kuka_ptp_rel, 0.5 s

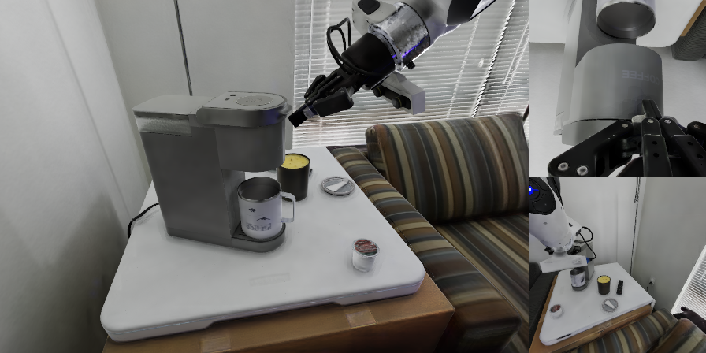R joints -26 19 31 -125 85 148 -132, 631 133 275, 46 66 -60, -83 56 -2, 0. Camera 325 479 434, 65 -57 -51, -67 -74 -4

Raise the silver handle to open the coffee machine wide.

PTP_REL {A1 0.24, A2 -3.20, A3 0.15, A4 0.70, A5 -5.99, A6 -0.93, A7 8.10}
